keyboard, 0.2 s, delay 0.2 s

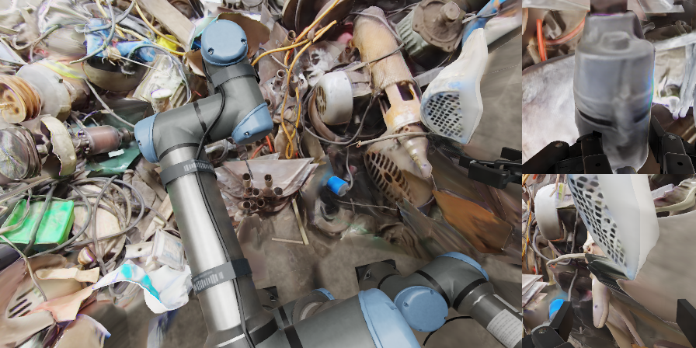R 484 485 82, -8 90 44, 98 0 18, 87. L -33 722 234, -3 100 -5, -95 -5 -30, 39. Camera 915, 9 99 9, 100 -9 0

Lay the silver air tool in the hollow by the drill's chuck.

L> f7 w1 e1 x39
